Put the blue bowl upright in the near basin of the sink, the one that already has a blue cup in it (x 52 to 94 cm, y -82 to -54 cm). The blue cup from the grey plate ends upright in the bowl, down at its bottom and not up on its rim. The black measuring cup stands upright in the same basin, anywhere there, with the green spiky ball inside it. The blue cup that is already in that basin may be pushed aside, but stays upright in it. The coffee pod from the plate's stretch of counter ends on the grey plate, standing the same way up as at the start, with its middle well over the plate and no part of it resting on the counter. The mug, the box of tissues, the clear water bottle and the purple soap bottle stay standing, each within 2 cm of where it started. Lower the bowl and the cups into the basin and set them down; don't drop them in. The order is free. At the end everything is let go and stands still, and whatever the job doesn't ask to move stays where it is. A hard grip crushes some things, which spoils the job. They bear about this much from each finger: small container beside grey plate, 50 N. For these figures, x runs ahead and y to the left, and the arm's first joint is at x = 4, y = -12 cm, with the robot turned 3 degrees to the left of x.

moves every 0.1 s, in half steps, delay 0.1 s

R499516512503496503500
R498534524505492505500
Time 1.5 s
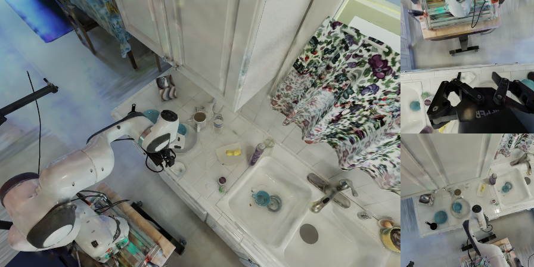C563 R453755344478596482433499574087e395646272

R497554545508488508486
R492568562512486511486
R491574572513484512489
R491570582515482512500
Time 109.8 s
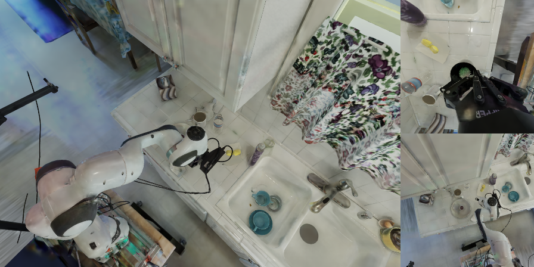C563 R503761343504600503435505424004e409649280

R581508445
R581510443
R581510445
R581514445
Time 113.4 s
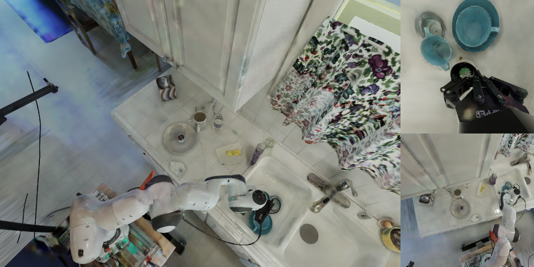C563 R571835298501600502436502423004e466713286

R519524497503502495496
R518520496503502495496
R518520496503502495496
R516520496503502495496
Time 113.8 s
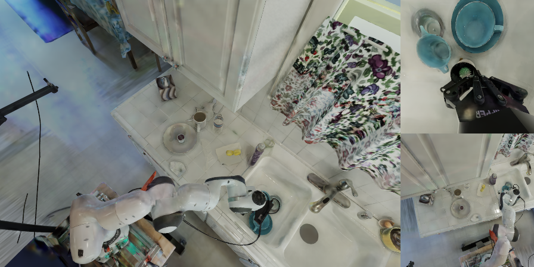C563 R572839298501600503436502423004e467717285

R516520496502502494496
R516522494502502494496
R516516496502502494496
R516510496503502495496
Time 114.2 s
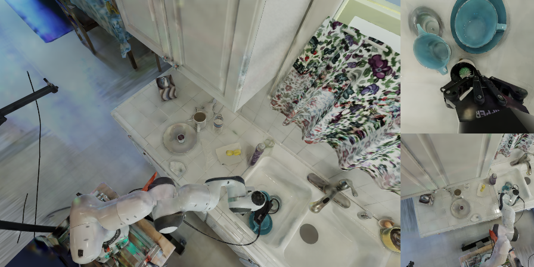C563 R572842298501600503436503423004e467719285

R514504493503502495496
R514500493503502495496
R514500493503502495496
R514500495503502495496
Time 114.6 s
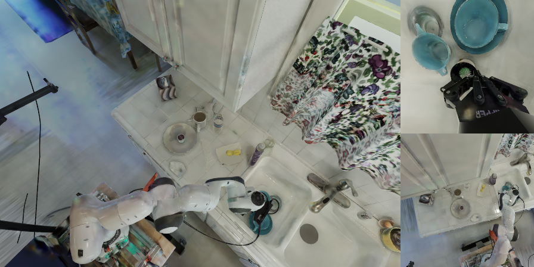C563 R572842298502600503436503423004e467720285

R509500496
R505502497
hold
hold
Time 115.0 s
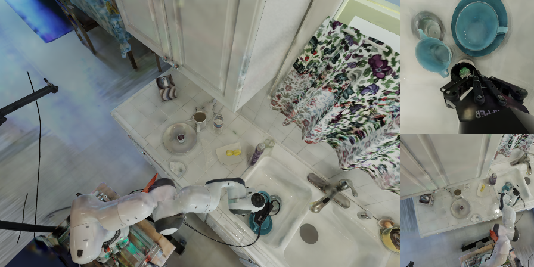C563 R574842297504600504435505424004e467720284

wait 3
R498504499
R498510499
R500514500
R500518500
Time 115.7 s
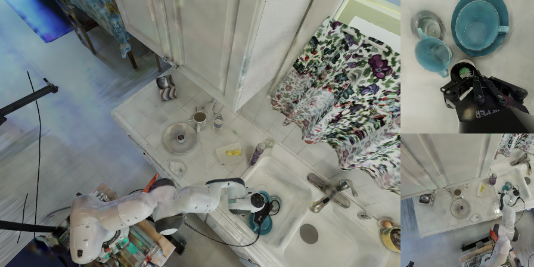C563 R573843297503600504436505424004e467721284

R502520501
R504518501
R506518502
R506516500
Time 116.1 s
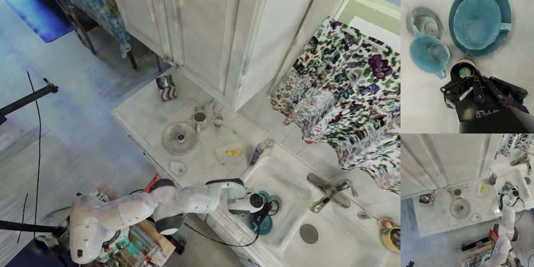C563 R573846297503600504436505423004e468722284

R500500500
R500500500
hold
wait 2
R498500499500500500519
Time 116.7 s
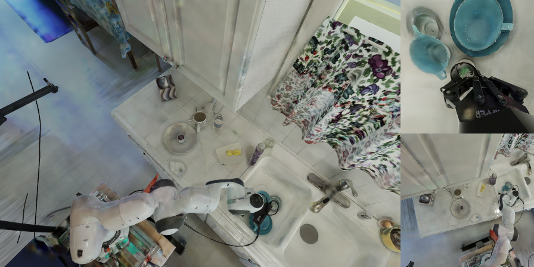C563 R573846298504600504436506423004e468723284

R498500499500500500519
R498500499500500500517
R499500498499500502509
hold
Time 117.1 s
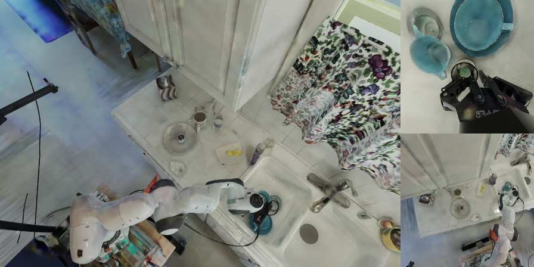C563 R573846298504600504436506423022e468723284

hold
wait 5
R498480499
R500458500
R499416498
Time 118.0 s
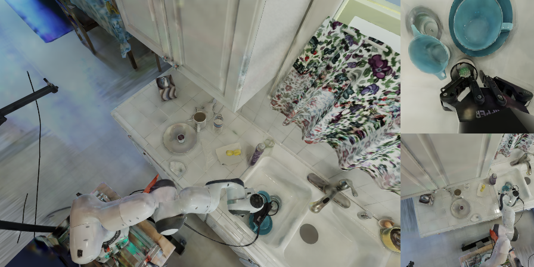C563 R573846298504600504436506424023e468721284

R497378497
R489350495498500501509
R480338491497500503509
R468338489497500503515
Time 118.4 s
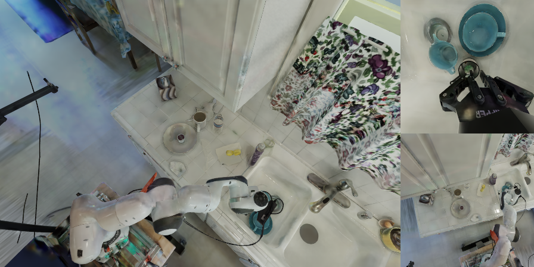C563 R577832299505600506436508424029e467715284

R461342490495500505508
R452348494495500505515
R449350499495500505509
R446368502495502503517
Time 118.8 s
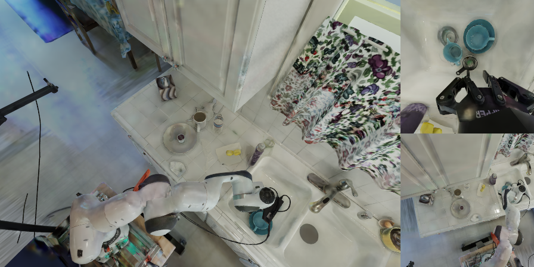C563 R577809300505600507437508423046e463700283

R445384504493502502510
R446408502493504502508
R448426501493504502500
R456452495493506502500
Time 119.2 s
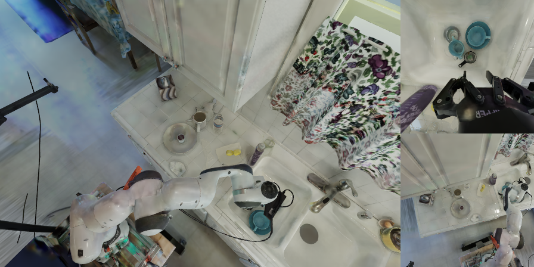C563 R573791303504600507438509422060e458688283

R463474490493506502500
R471488486493506502500
R475494485491506502500
R477494486491506502500
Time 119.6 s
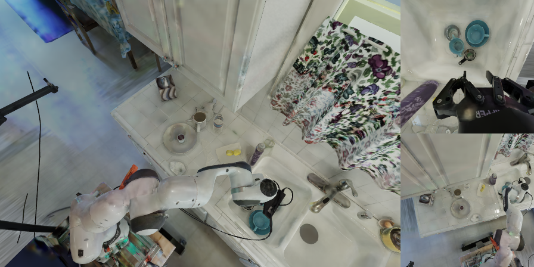C563 R571788303504600507438508422060e456684283

R478492488494504500500
R482490491496504501500
R485492494
R493494496
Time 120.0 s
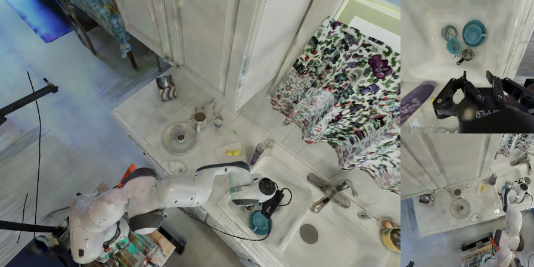C563 R569787302503600505436505423060e454683284

hold
hold
R504504501
R506504502
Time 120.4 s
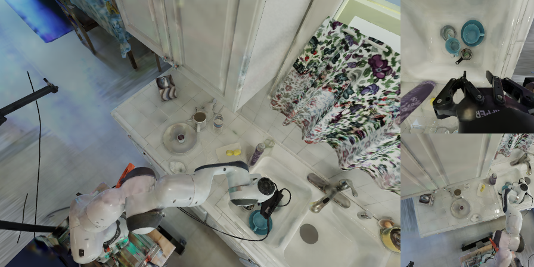C563 R568787301503600504436505424060e454682284

R506502502
R508502502
R508502502
R508502502
R506502502
R506502502
R504504501
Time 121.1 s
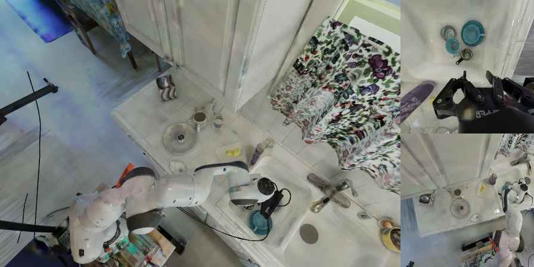C563 R568787301503600504436505424060e454682284

R504504501
R504504501
R504504501
R504504501
R504502501
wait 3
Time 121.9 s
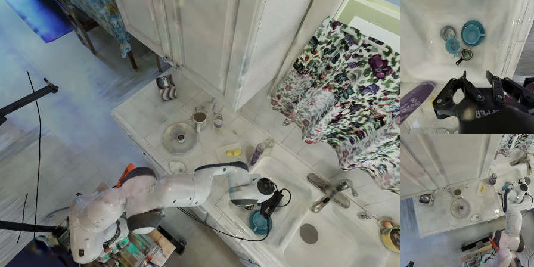C563 R568787301503600504436505424060e454682284

hold
hold
hold
hold
hold
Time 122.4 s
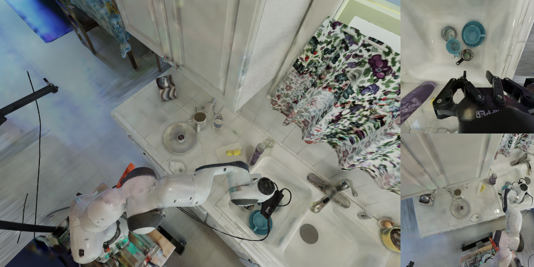C563 R569787301504600504436506424060e454682284

hold
hold
hold
hold
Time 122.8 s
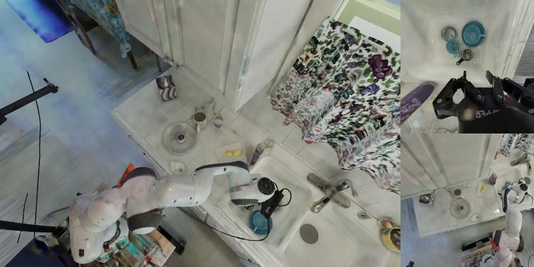C563 R569787301504600504436506424060e454682284

hold
hold
hold
hold
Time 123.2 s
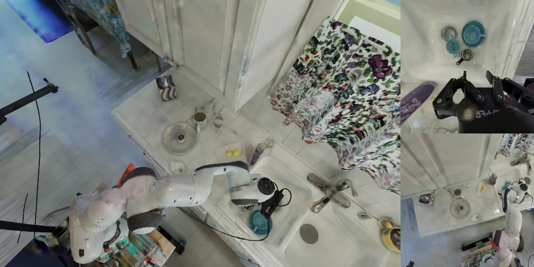C563 R569787301504600504436506424060e454682284

hold
hold
hold
hold
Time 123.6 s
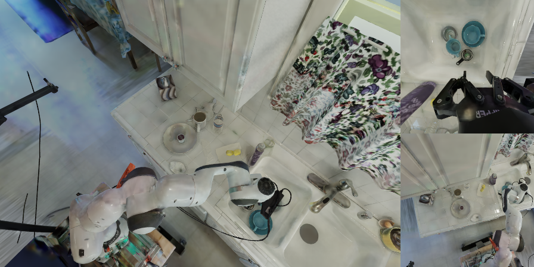C563 R569787301504600504436506424060e454682284

done
